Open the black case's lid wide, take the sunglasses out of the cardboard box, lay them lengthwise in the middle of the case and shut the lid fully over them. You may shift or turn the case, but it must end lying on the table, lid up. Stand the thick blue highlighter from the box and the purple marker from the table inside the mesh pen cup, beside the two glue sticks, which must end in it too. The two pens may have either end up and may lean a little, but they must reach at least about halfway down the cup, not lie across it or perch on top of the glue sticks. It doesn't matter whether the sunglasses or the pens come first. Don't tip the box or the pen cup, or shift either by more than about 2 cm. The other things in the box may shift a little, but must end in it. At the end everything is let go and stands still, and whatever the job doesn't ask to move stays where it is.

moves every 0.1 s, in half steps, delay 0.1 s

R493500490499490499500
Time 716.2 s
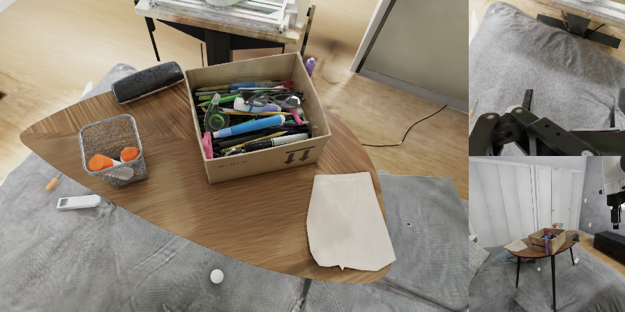C564 R480594432481597517598518506088e498522539

R486500479500482497500
R473498461497468494500
R464498448498456493500
R457496438497448492500
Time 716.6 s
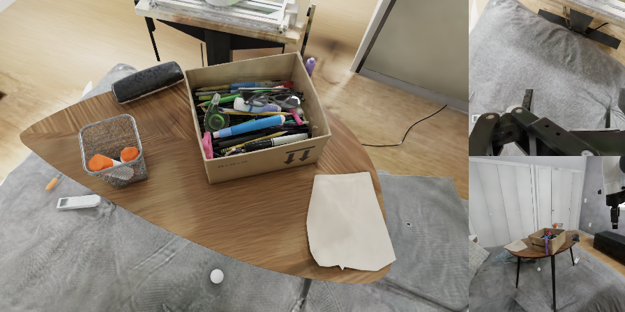C564 R478594429481597514597517515088e497522539

R456494432498446490500
R456492429498444490500
R456490429500442492500
R456490429498442493500
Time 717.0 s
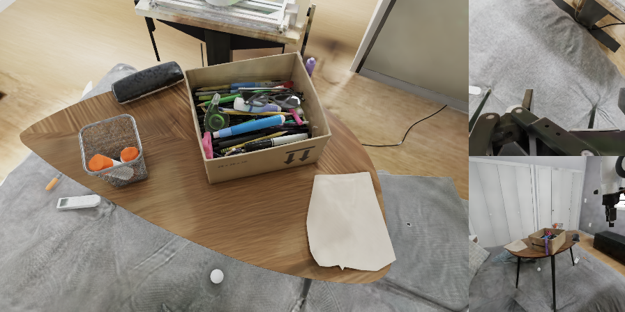C564 R472594420483598507591512539088e493519535

R456490427498442493500
R456490427497442492500
R456490427497442492500
R453490427497442492500
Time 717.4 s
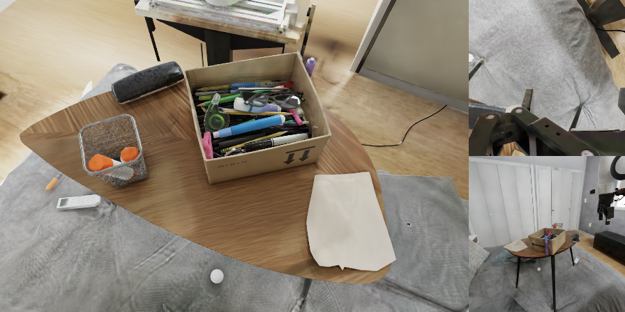C564 R466594411487599501577509563088e489516529

R453490427498442493500
R453490427498442493500
R455490425498442493500
R453490424497442492500
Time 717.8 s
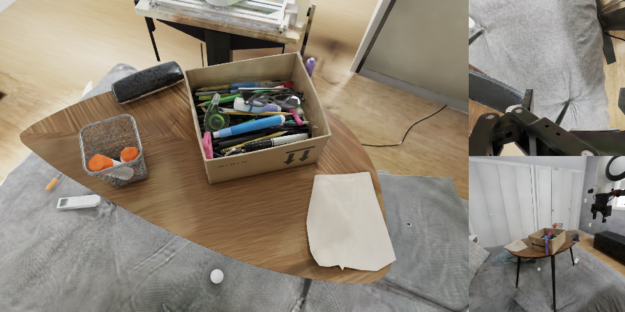C564 R460593402492600497556507582088e485514522

R455490422497444492500
R457492422497444492500
R462492421497444489500
R468496416498442490500
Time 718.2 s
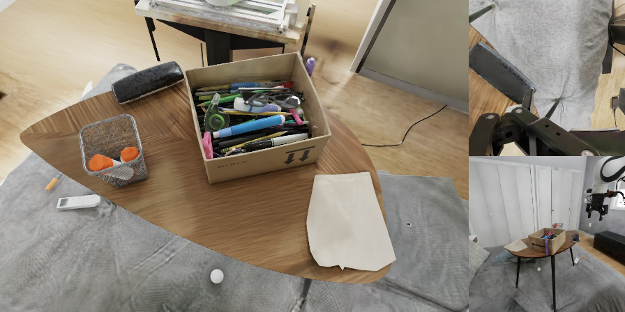C564 R453593393496600494531507595088e481511514

R470498412497442492500
R475504403497442494500
R479508399497442497500
R485514393499442499500
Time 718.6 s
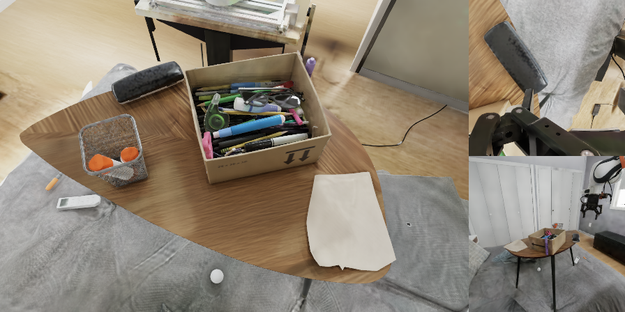C564 R449594383502600492503507600088e479510503

R490516396497446500500
R492512414497460500500
R494510424497466500500
R495506435497470500500
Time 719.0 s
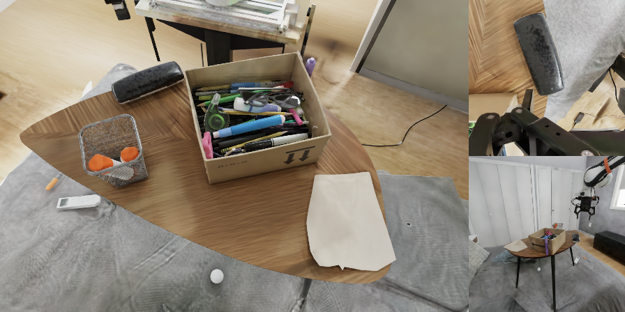C564 R448597371503600493479508597088e480510490

R495504441497472500500
R495502446497476500500
R497502453497480500500
R497500459497484500500
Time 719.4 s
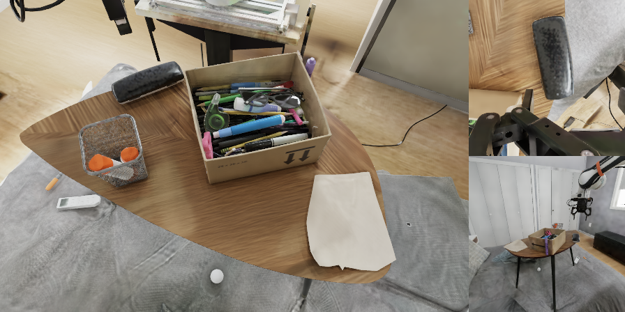C564 R448599365503600493467507594088e481511482

R499500463496486499500
R499498466497486497500
R499498466497486497500
R499498466497486497500
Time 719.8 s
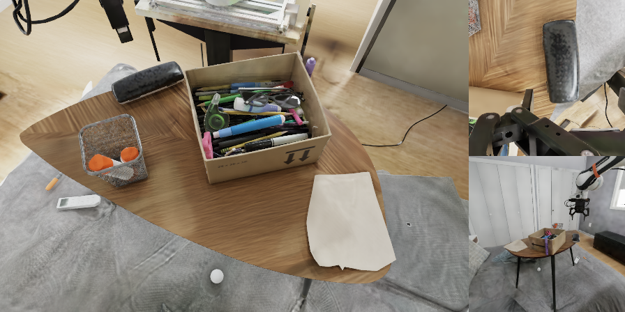C564 R448599361503600493460507592088e482512478

R499498472499490499500
R498498479499492499500
R498496485
R500494489
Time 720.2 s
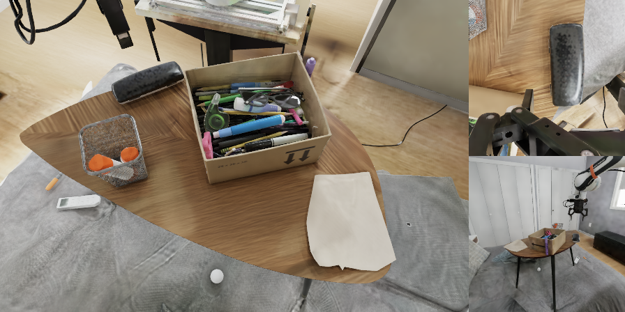C564 R447600359503600494457507590088e482512476

R501492490
R501492490
R501494493
R500498497
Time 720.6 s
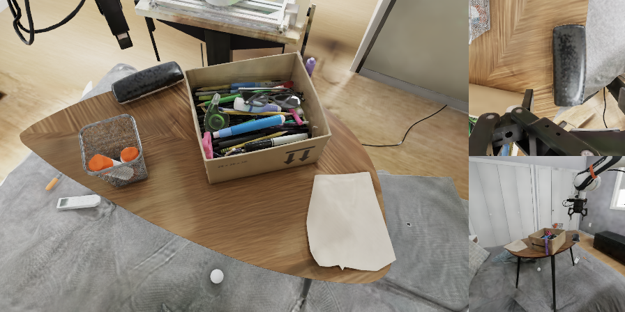C564 R447599357504600493456508589088e482512475

hold
hold
hold
hold
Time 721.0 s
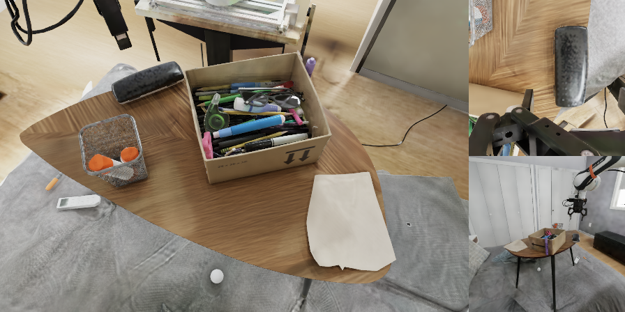C564 R447599357504600492455509589088e482513475

hold
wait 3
R504524504
R506550508
R510578512
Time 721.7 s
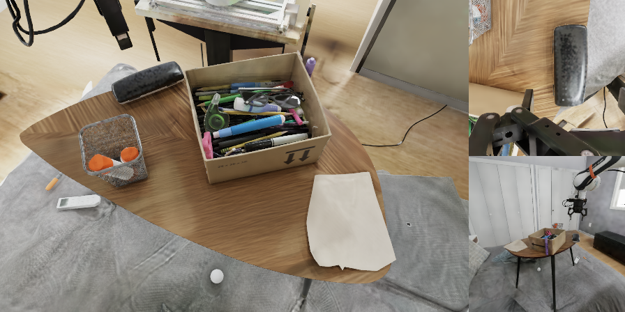C564 R448600357504600493455508589088e482513474

R512598514497498500500
R513606515
R510580512
R510576510494498500500
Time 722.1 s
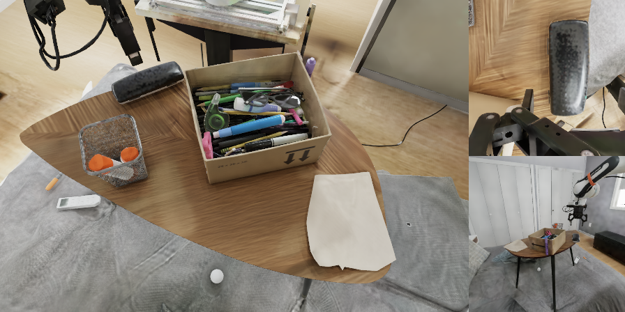C564 R449613360505600495455507589088e482513472

R512578505494496500500
R512584505494496500500
R510584501
R507578498
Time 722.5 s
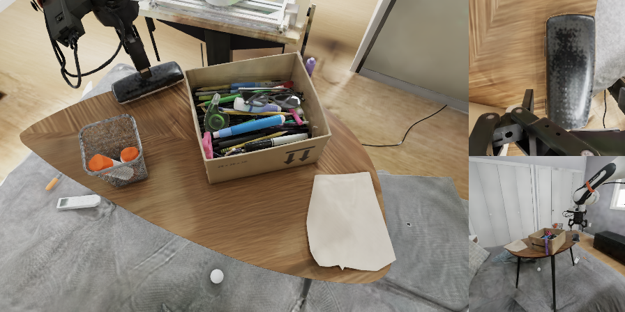C564 R450624361505600495454507588088e483514470

R504554498
R501530499
R500512500494500500500
R500504500494500500500
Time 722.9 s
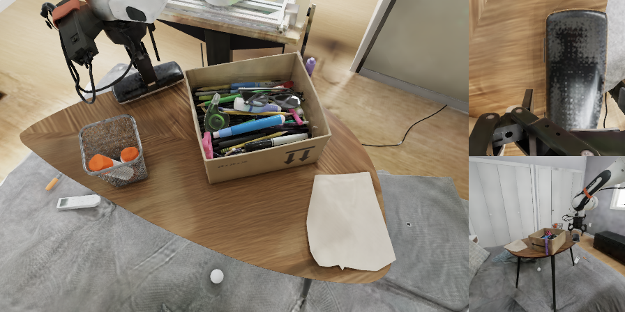C564 R451632361505600495454506588088e484516466

R500502500494500500500
R500502500494500500500
hold
R503502506
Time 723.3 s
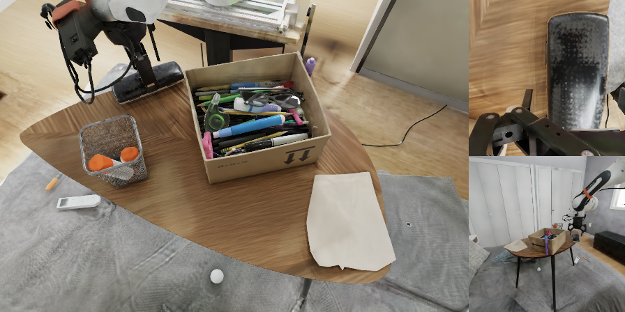C564 R450632360504600494454508588088e483516466

R503498506
R504496504499500499460
R503494503499500499460
R501496501500500500460
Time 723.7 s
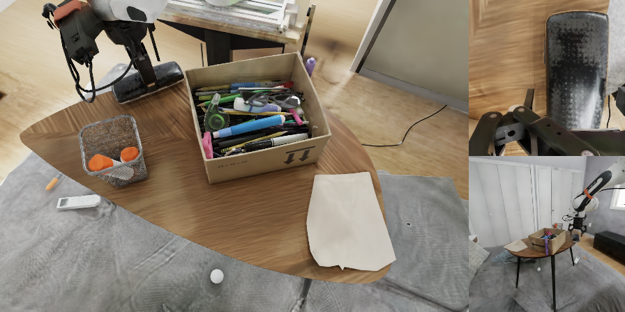C564 R451633360505600493454509588080e483515466

R500498500500500500460
R500502500500500500460
R500502500501500501460
R500502500501500501460
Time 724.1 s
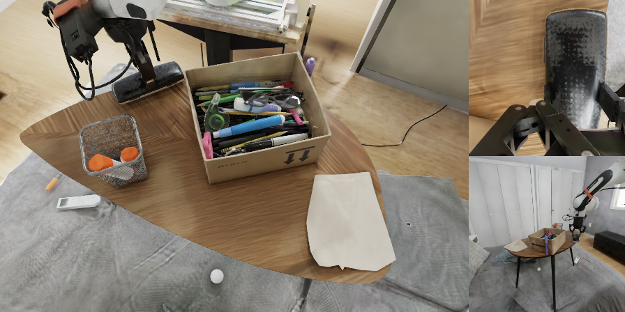C564 R451632361505600492454509588053e483515467

R499502499501500501460
R500502500501500501460
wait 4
R501498499509500505490
R503492497516500509490
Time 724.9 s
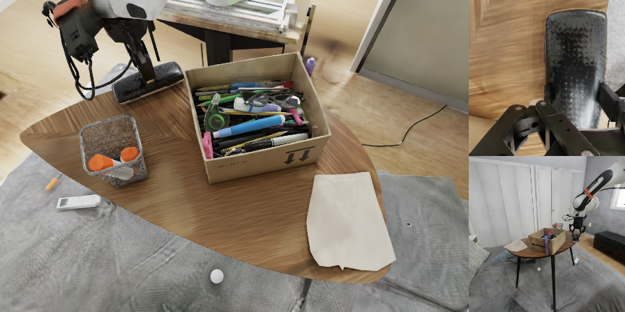C564 R451632360505600492453509588053e483515467

R505484494530500517490
R507478487540502521490
R505474477545504525490
R503474467548506528490
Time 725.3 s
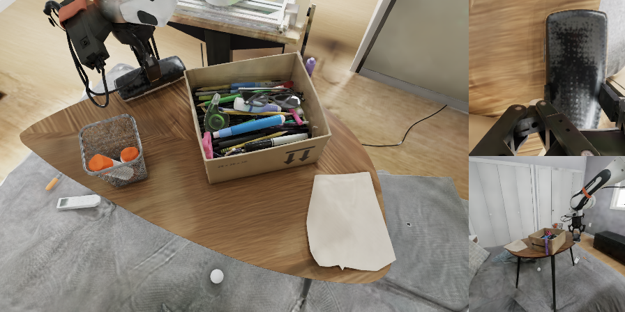C564 R453630362498600506451494587053e485517464

R499480466549506529490
R497484465549506532490
R493486466548504531490
R492488468544504529490
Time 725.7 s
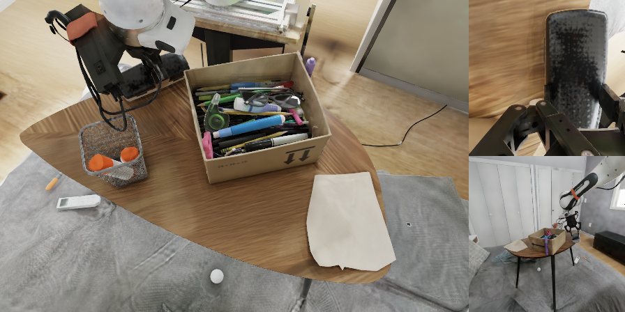C564 R455627361487595530453468582053e489523452

R490490469529504522490
R489492474516504515490
R488490481507504510490
R490486488505506507490
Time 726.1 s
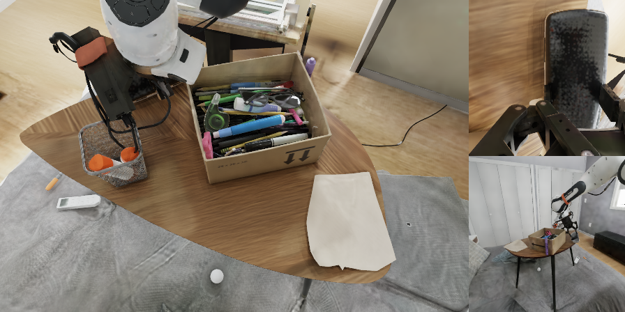C564 R455628358479588543456452576053e491531441

R491486492503506506490
R491488495503506506490
R493492493502504504490
R496496496
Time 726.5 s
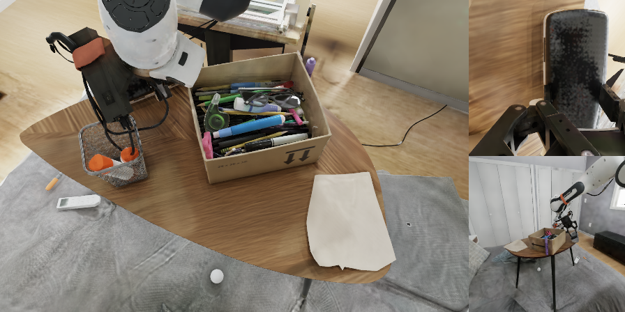C564 R454626358478587544458451576053e492533440

hold
hold
hold
R500500500500500500522
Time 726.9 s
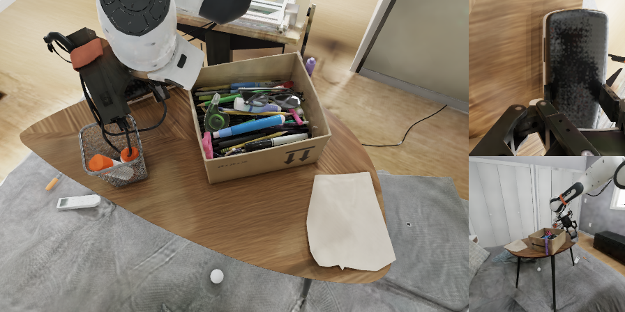C564 R454626357478587545460450577053e492533439

R499500501500500500522
R499500501500500500522
R501500501500500500516
R501502501500500500507
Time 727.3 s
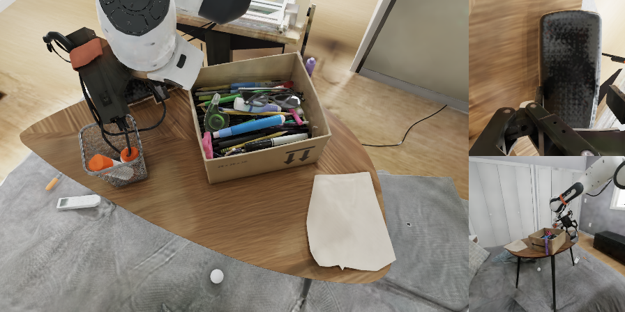C564 R454626357477586545460450577072e492533439

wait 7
R502500504491500495500
R499500507483500492500
R498498511468500484500
R495494520457500476500
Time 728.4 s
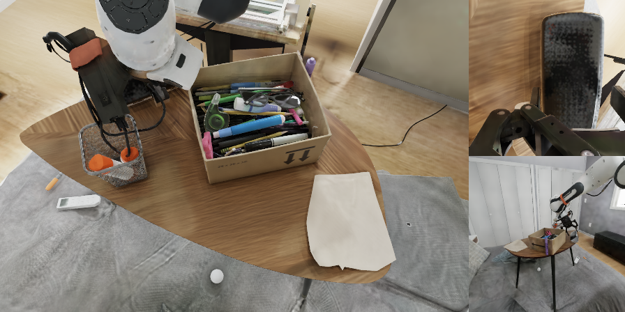C564 R453626356477588542459452578075e491532441

R500488530449500469500
R503484538448500465500
R507484542446498464505
R510486542445496465505
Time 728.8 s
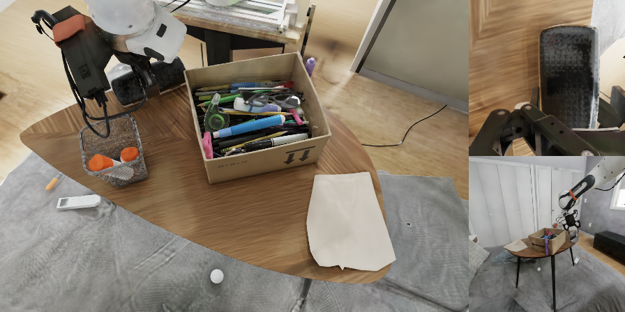C564 R450626356487597522457475587076e487523452

R511490538444496467505
R514494535444494467500
R516502523444494467500
R516508515444496470500
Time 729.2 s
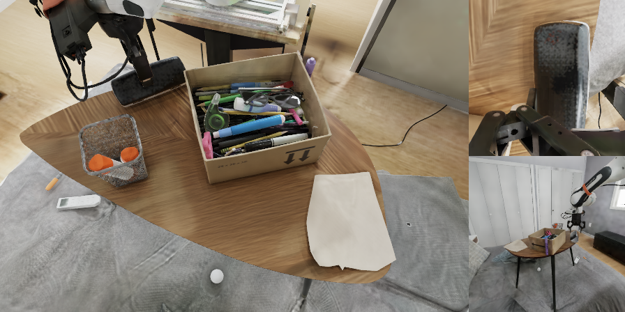C564 R450625359502600496455505589081e483515467

R516510506448496474500
R513510504450496478500
R514498494463496484472
R514488488473498491472
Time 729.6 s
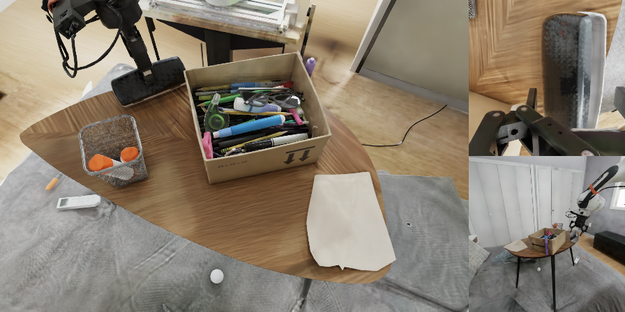C564 R452628359517595472458532585080e481513474

R512480484481498496475
R512468478486498498460
R512458475489498500467
R505462480490498499460
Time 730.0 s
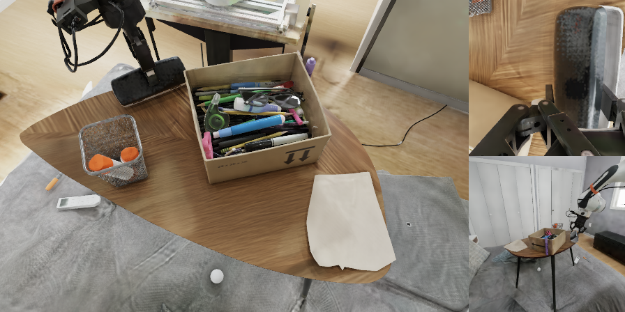C564 R455627356520592466458539582045e482513475

R501470484492500500460
R498480493494500500469
R497484497496500499478
R496488499496500499484
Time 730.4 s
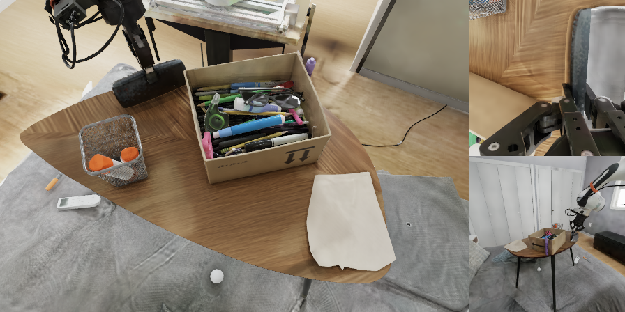C564 R456624354520591464457541581016e482512475

R496488499496500499484
R496488499496500499484
R497488500
R497492500
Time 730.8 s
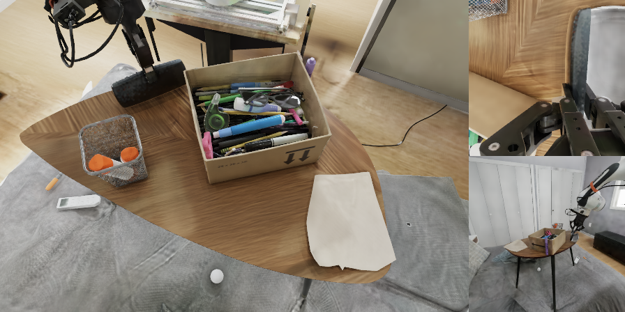C564 R456624354520591464458541581016e482512476

R499496501
hold
R500504503
R500504503
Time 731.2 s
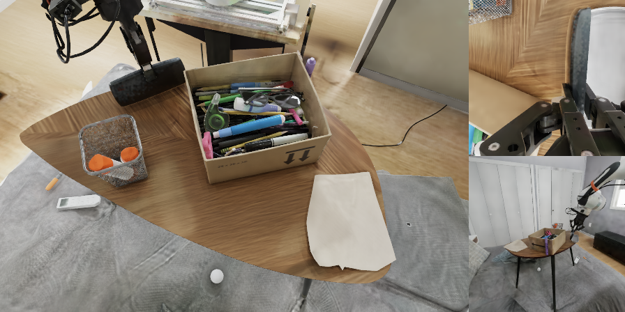C564 R455622354520590463458543580016e482512476

R500504503
R500504503
R500504503
R500504503
R500504503
R500504503
R500504503
R500504503
R500504503
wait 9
R503496497509500505490
R507488493517500508490
R511478485530502514490
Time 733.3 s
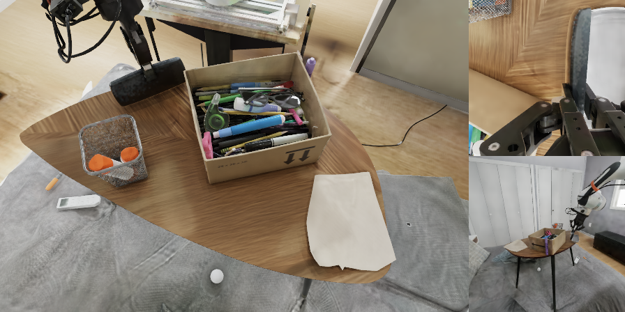C564 R455622354519591464457541580016e482512476

R515466475540504518490
R517466461546504524490
R512468449546506527490
R508478445543508527490
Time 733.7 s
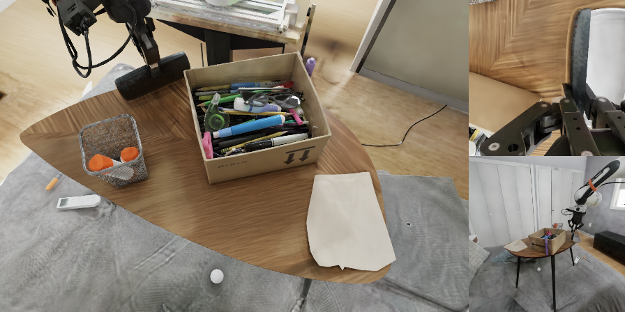C564 R459621355512598482452522585016e483513473

R502486445542508525490
R495490452530508520490
R490488458517508513490
R487492467509508511490
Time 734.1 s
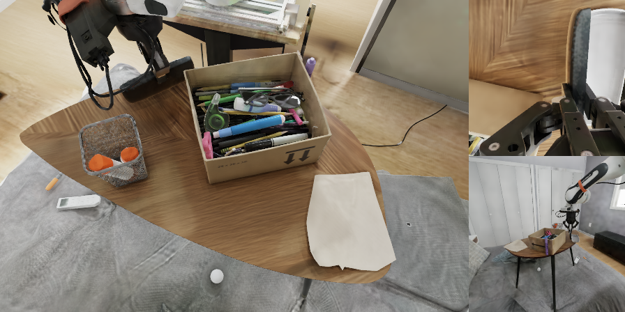C564 R461621352503600500451501587016e485517463

R486492476505508507490
R489494482502506507490
R491498483502506507490
R490496485502506507490
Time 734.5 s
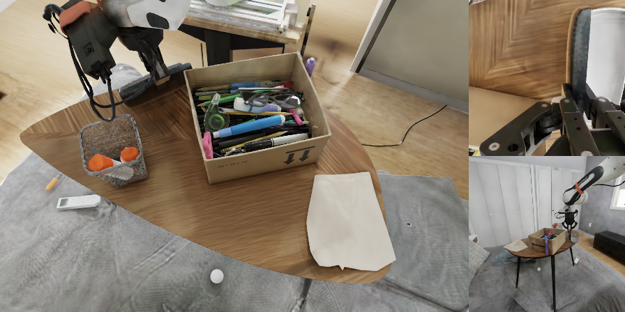C564 R461623350502600502451499587015e486518460

R491494483502506507490
R491492483500506506490
R491492483500506506490
R491492483500506506537
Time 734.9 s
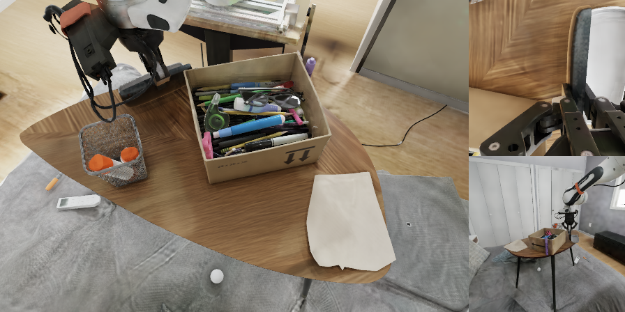C564 R461623350502600503451499587015e486518459

R491492483500506506537
R491492483500506506537
R494492486502504504528
R500492492501502501519
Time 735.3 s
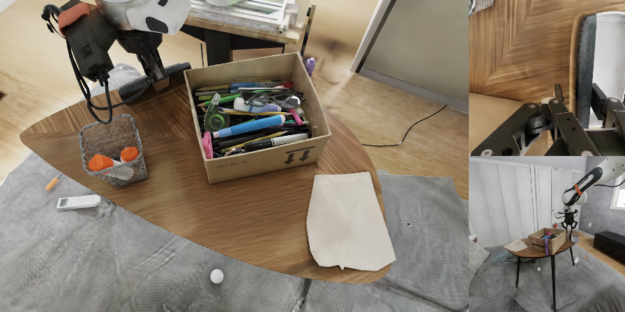C564 R459623349499600502453498588038e486519458

R501494499503502500510
R503496503
R502498504
R502500504
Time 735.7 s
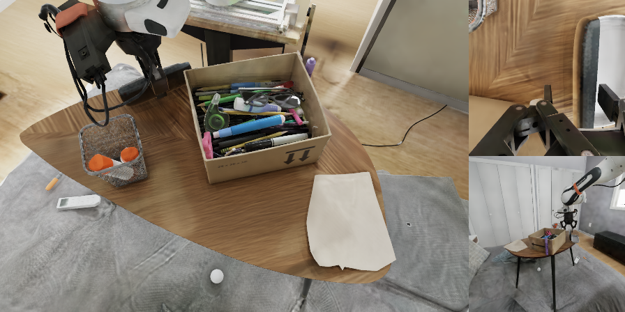C564 R459622348499600503454497589053e486519457

hold
hold
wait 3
R500474500
R500448500
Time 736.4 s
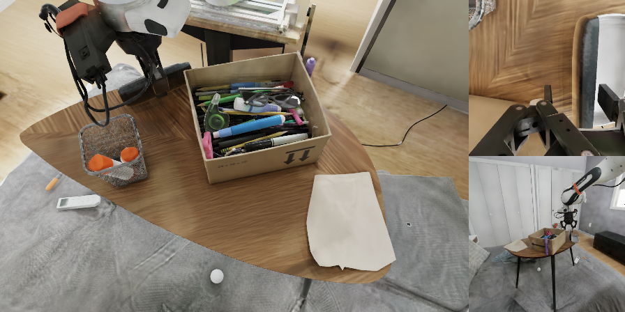C564 R459622348499600504454496589053e486519458

R513410501496500502500
R526382502493502502500
R551388507489506503535
R573408510485510505535
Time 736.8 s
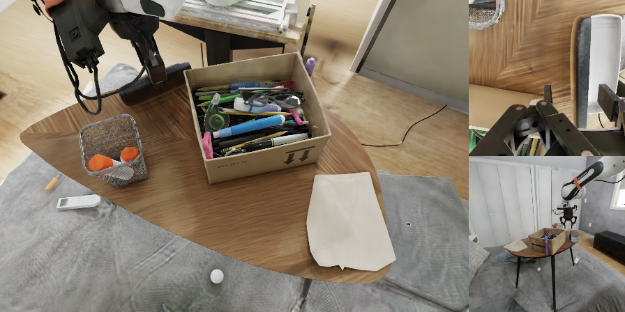C564 R461611347498600502454497589054e486518460

R587432512483510506532
R568462514490508505523
R571482517489508503514
R574494514487508505505
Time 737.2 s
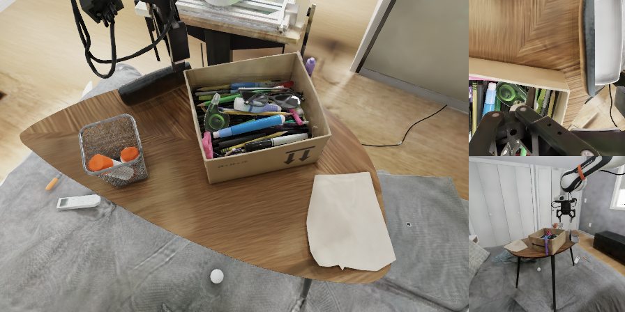C564 R472600347495600497459501591085e488515467

R585498514483510506500
R571500511485506505500
R575498513483506503500
R578496513483508503500
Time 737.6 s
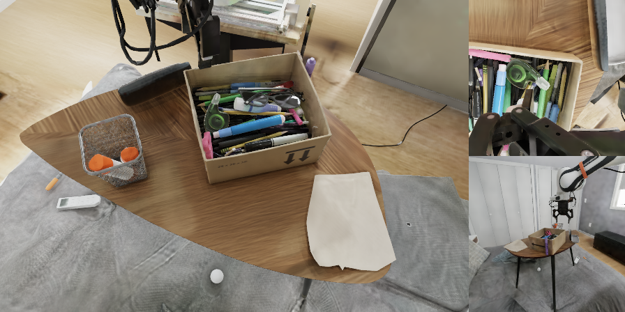C564 R483599347492599492463504593088e489514471

R587494512482508505500
R570496513485506502500
R574496511485506502500
R575496510483508503500
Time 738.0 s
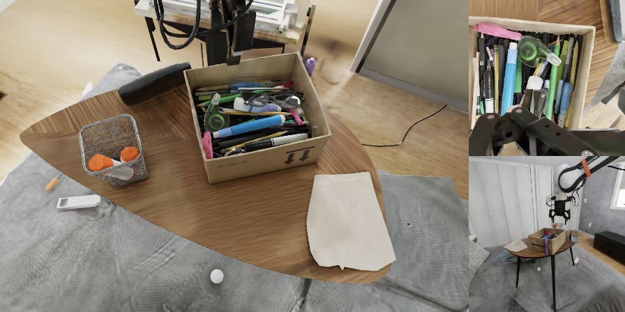C564 R495598348488598487466509594088e491513474

R585496511482508505500
R570496510485506502500
R571496511485506502500
R563496509485506502500
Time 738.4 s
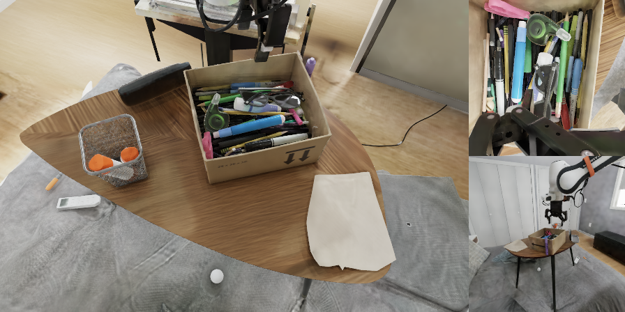C564 R507598348485597482470513595088e493512476

R561496508485506502500
R558498508487504502500
R547498508489504500500
R538500506490502499500
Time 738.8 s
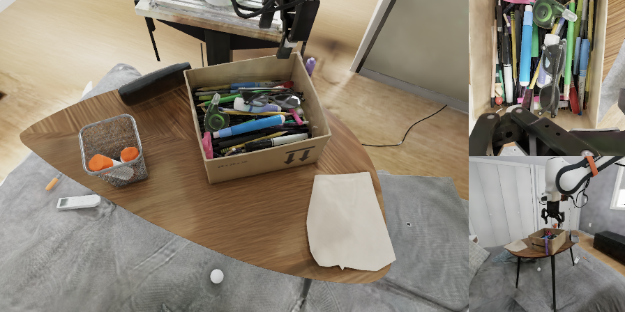C564 R516597349482596477473517595088e494512477

R531500504492502500500
R527500503492502500500
R527500503493500499500
R527500503493500499500
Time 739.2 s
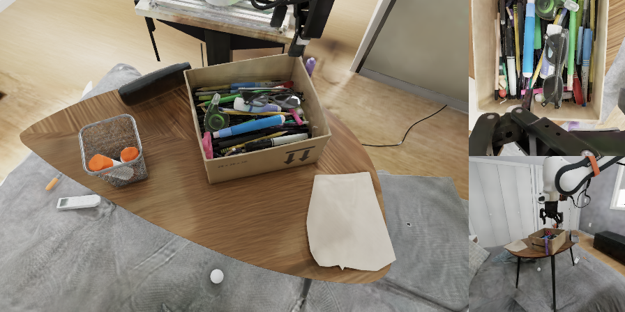C564 R520597349480595476475519595088e495512477

R526502502493500499500
R524500500493500499500
R518502501493500499500
R514502499494498500500
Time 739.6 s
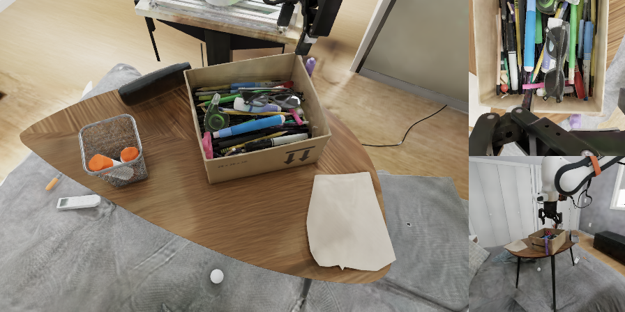C564 R523596350480595474476520595088e495512477

R510502498
R508502500
R508504500
R508504500
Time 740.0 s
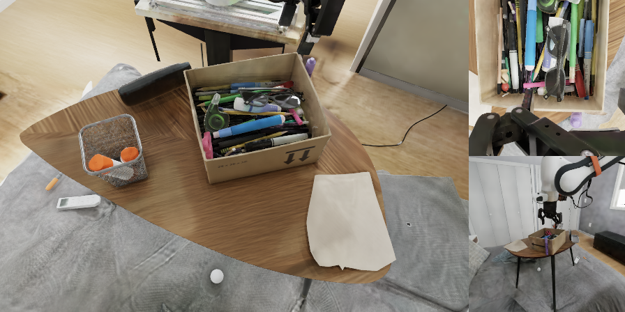C564 R523596350479594474476521595088e496512477

R507504501
R503504503
hold
R496498502
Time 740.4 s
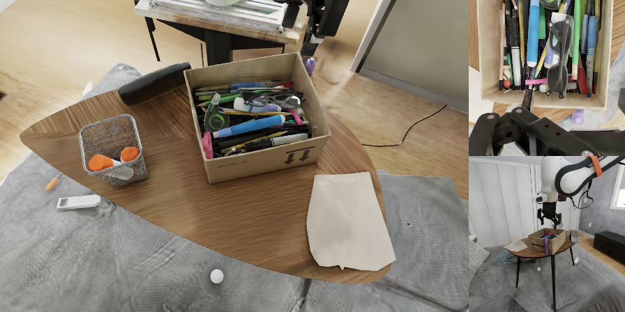C564 R525597349480594472475522594088e496512477

R496496502
R497496503
R500498503
hold
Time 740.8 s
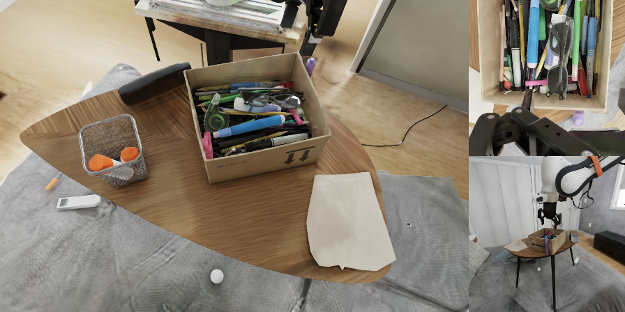C564 R524597349480594472475523594088e495512478

hold
hold
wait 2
R493522490501502499460
R485546481503504497460
